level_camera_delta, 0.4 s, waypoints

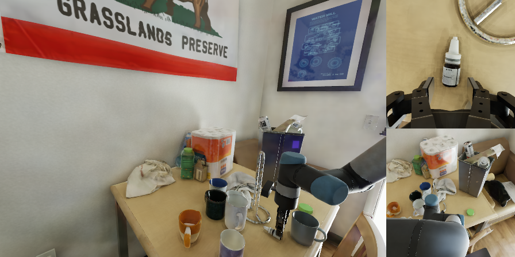R 359 491 536, 0 100 0, 62 -1 79, 43. Camera 540, 1 20 98, 100 -4 0

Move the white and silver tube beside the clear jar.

R501526500499500500499
